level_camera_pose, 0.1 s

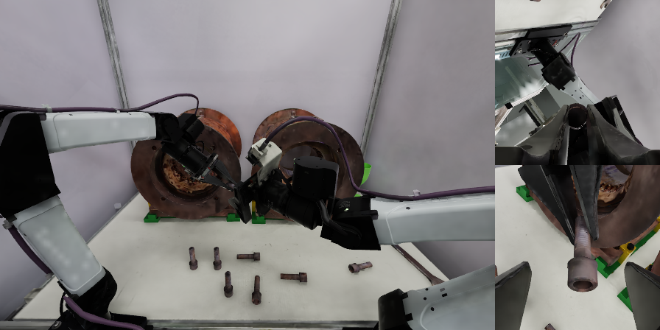R -10 242 435, -72 -1 70, 67 -26 69, 75. L -47 251 480, 74 67 3, 55 -63 55, 14. Camera 500, 0 37 93, 100 0 0
R498561359428499570567474569075 L488563370574567503555437555014

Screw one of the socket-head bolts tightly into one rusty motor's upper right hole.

R497560360428497570568474569074 L488563370574567503555437555000
